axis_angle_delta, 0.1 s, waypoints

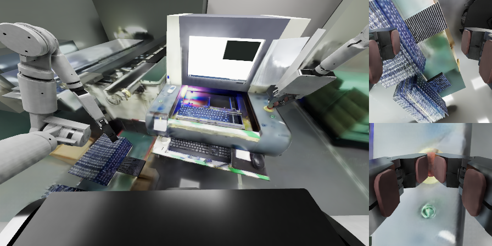R 627 -625 479, 35 -6 -94, -19 -98 -1, 21. L 429 434 416, -12 -2 -99, -66 -75 10, 102. Base. Camera 59 -2 928, 67 -2 -74, -1 -100 1

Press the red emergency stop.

right position: 0.1 0.1 -0.7; rotation: 0.47 -0.47 -0.75 0.2; gripper: 2.2
left position: 0.0 0.0 0.0; rotation: 0.14 0.63 0.76 0.2
base: 0.0 0.0 -0.2
